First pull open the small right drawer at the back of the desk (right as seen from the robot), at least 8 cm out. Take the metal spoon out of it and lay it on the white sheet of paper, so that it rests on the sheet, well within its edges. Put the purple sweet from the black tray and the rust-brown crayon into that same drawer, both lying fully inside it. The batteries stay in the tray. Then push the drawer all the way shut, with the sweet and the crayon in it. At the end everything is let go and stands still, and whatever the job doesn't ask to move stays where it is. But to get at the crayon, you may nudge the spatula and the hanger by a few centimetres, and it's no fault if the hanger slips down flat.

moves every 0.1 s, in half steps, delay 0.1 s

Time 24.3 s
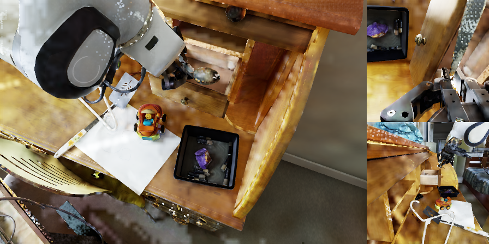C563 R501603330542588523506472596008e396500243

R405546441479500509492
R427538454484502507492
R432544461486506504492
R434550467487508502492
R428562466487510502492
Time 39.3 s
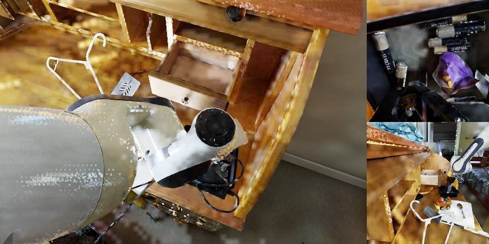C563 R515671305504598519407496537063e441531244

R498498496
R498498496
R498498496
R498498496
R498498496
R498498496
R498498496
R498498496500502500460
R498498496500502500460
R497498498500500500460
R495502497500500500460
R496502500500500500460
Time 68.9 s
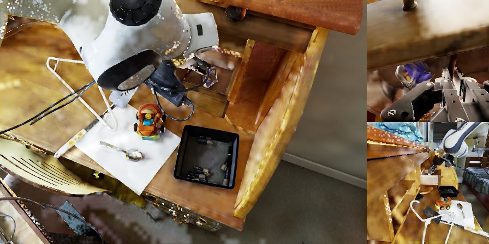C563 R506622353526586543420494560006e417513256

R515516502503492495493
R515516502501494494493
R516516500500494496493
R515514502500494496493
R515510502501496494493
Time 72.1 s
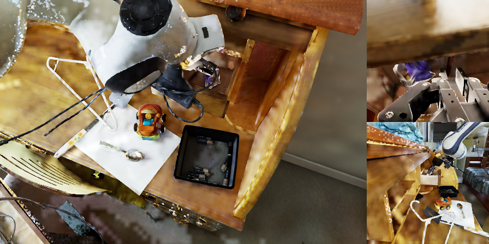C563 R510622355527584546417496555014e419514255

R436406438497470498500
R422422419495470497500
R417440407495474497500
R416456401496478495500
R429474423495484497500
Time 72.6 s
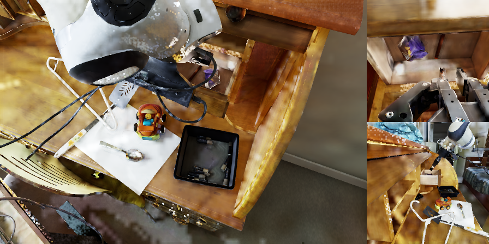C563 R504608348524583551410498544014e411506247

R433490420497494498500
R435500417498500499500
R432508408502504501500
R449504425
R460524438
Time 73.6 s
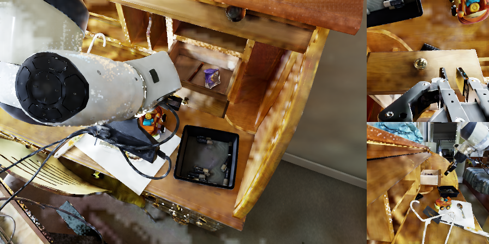C563 R488616325525581553409500542014e395500242

R532532581
R533510579
R542500588
R545496590
R541496577
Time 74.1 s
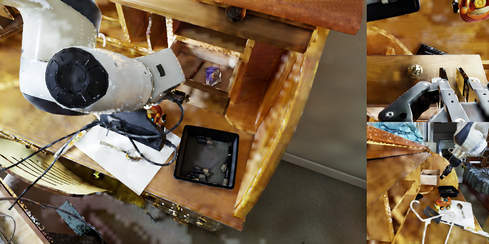C563 R490622334524582552409501541014e404503246

R544496588503506502500
R548496594503506502500
R541496581
R544496588
R545496586
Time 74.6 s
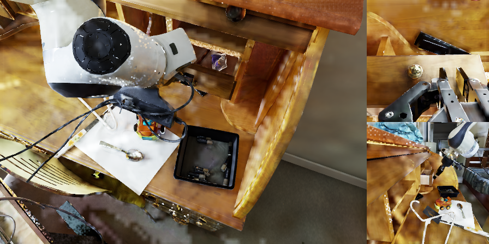C563 R495622346524582552409500541014e411507251

R540496578
R538496575
R536496566
R529496554
R528496548
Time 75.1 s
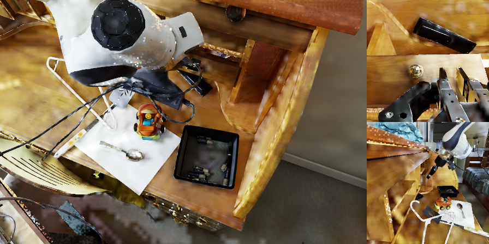C563 R499622356525581553409501542014e414511256

R524498543
R520498541
R517498535
R500500500500500500500
hold
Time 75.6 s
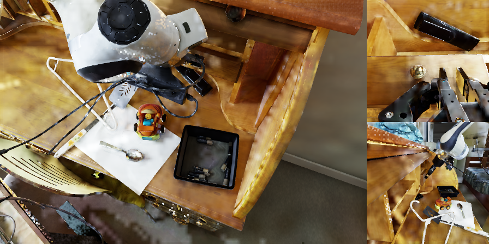C563 R501622359526581553410501543014e416513258

R496500491
R496498491
R497498494
R496496495
R497494498
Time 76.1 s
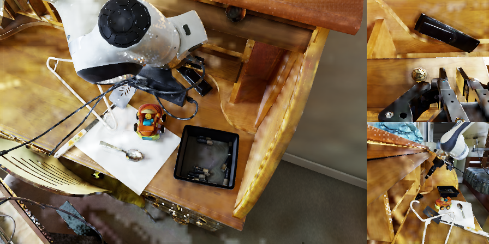C563 R501623358526581553410501543014e416513258

R497494498
R487480479500500500508
R478468458500500500508
R465442429496500502540
R452420406495500504534
R444414401494498506540
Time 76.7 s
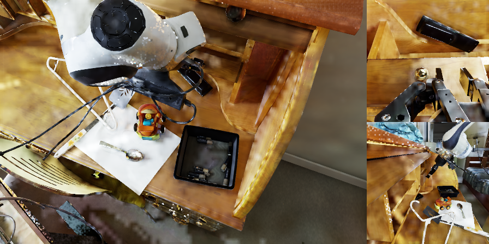C563 R500619354527581553410501543029e413510255

R436414402493498508540
R448438426494498506540
R458464453496498507532
R471486474496500507523
R480500486498500508515
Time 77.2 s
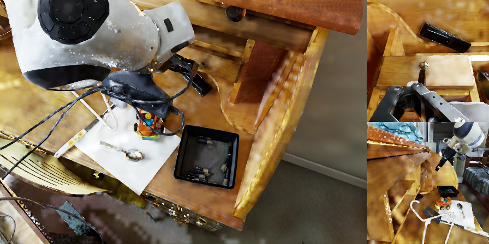C563 R495607341526582551410502543067e400502246

R489502491499500506506
R490500494499500506500
R493496496
R498494496
R499494497
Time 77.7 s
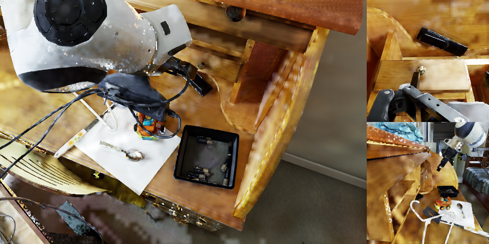C563 R492608340524583550409501542081e398501245

R500496500
hold
hold
hold
hold
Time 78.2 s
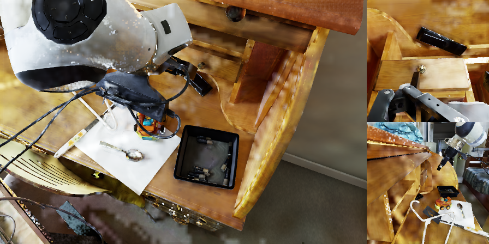C563 R492607340524583550410500543081e397501245

hold
hold
hold
hold
hold
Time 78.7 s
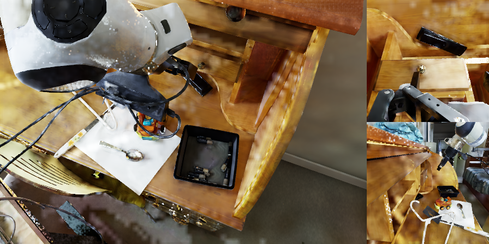C563 R492607340524583550410500543081e397501245

hold
hold
hold
hold
hold
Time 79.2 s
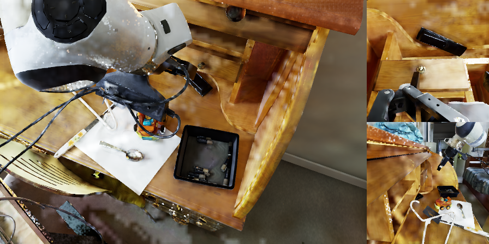C563 R492607340524583550410500543081e397501245

done
